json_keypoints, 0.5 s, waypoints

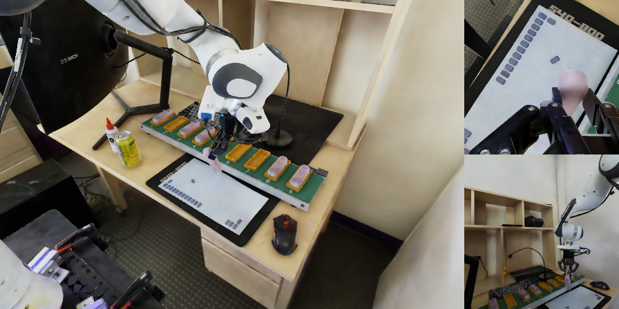R 546 -63 132, -22 41 -89, 86 50 2, 29. Camera 86 -468 632, 62 45 -64, 58 -81 -1
{"arm": {"points": [572.3, -111.7, 238.3, 525.0, -75.0, 131.5, 567.5, -50.2, 132.5]}}

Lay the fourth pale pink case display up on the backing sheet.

{"arm": {"points": [547.7, -152.3, 180.2, 521.0, -64.0, 102.9, 540.7, -60.4, 102.8]}}
